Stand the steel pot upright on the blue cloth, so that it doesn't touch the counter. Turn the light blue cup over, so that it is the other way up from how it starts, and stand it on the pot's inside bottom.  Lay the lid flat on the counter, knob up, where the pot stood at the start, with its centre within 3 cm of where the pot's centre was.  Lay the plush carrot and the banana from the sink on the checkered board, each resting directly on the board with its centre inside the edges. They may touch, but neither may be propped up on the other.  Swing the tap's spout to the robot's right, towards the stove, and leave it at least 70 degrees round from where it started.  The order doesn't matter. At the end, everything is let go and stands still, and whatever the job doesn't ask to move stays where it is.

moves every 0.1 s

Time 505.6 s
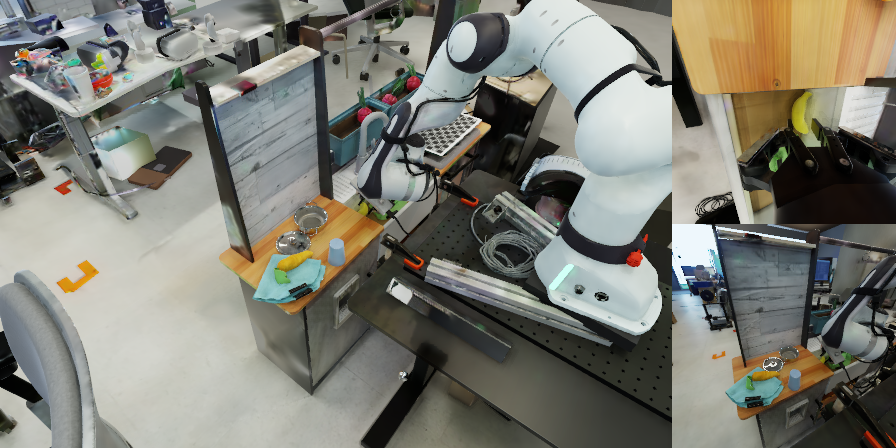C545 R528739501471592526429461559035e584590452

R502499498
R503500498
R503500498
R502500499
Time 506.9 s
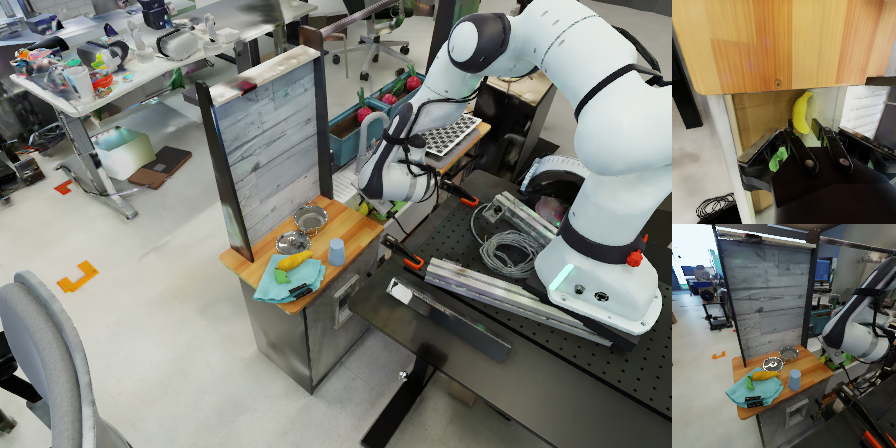C545 R528740501470592526430461560035e584591452

R488529513
R488529512
R489527511
R492522509
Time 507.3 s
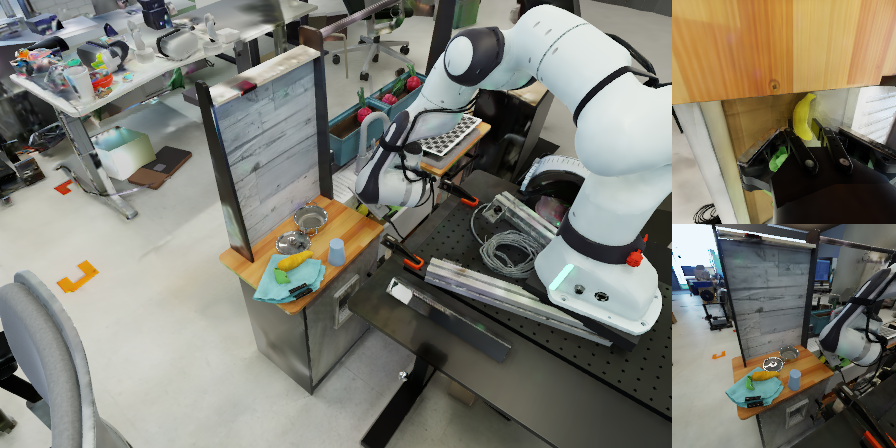C545 R526746502470592526431460560035e584597451

R495517508
R496514507500498498494
R497512506500498498494
R498512505500498498495
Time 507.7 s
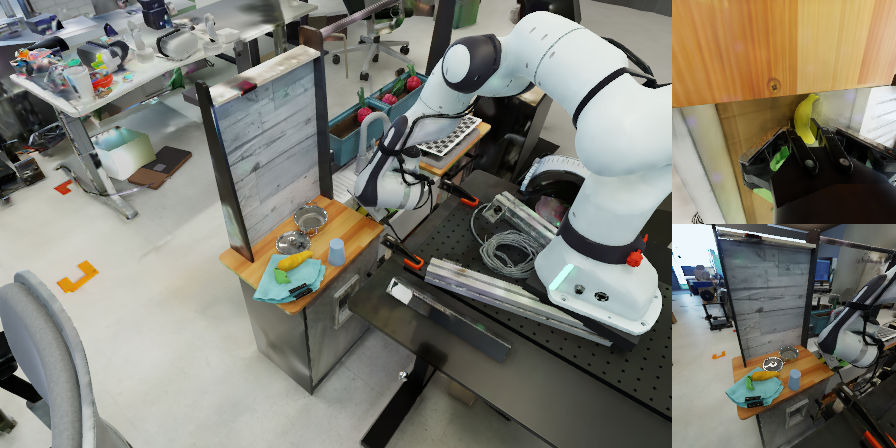C545 R526748503469592526431460560029e583600451

R498511504
R498511504
R499510503
R499509503499498498500
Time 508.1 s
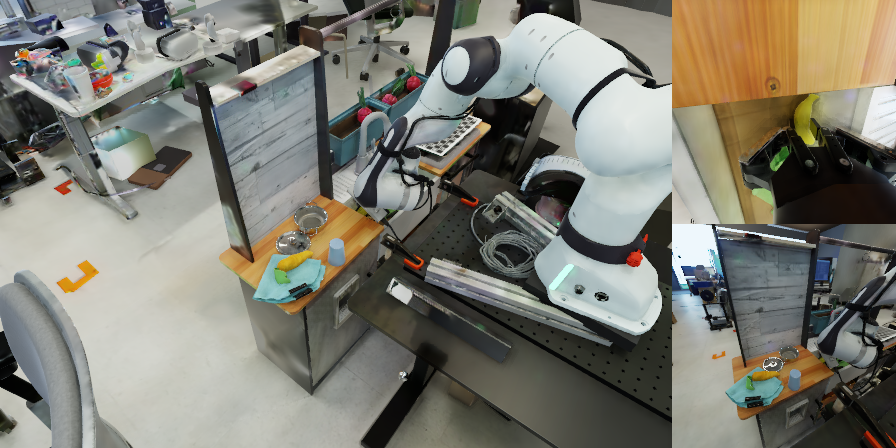C545 R525749503469591526431460560029e583601451

R499509502499498498500
R499508502499498498500
R499508502
R499508502
R499508502
R499508502499498498470
R499508502499498498470
R499508502499498498472
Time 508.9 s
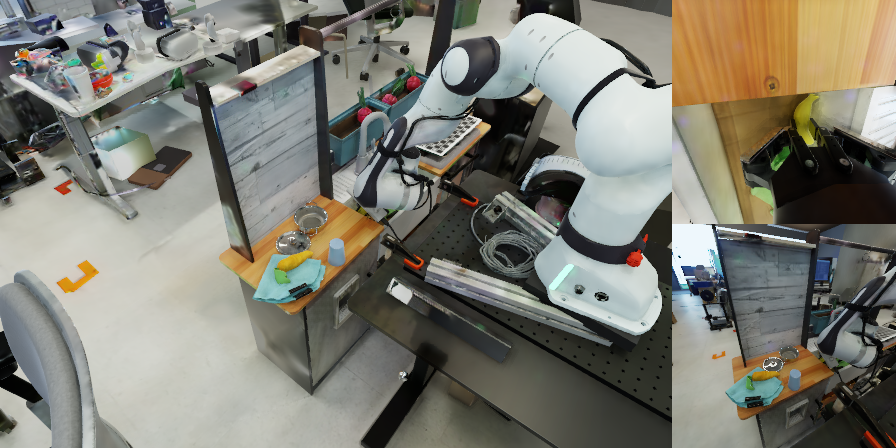C545 R525749503469591526431460560025e583600451

R499509502499498498475
R505491496499498499475
R510474491499499499475
R517457486
R523441483
